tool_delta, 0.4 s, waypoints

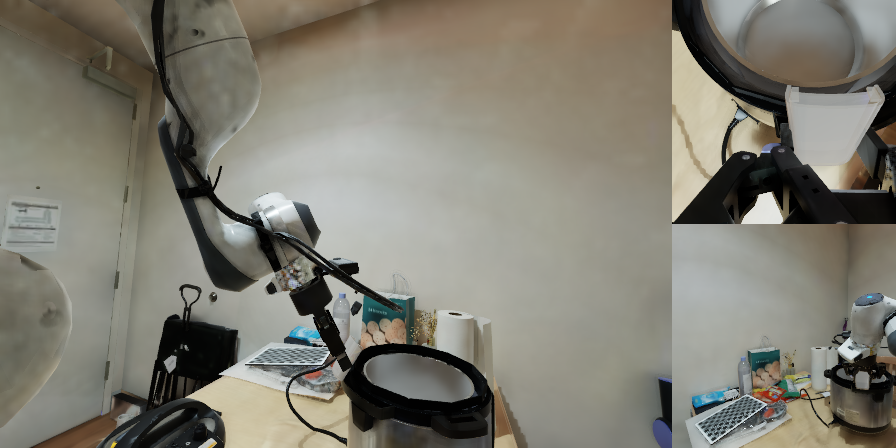R 22 223 552, 48 87 9, 17 0 -98, 51. Camera 484, 0 -7 100, 100 -4 0

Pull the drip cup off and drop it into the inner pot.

R554500494501466497461
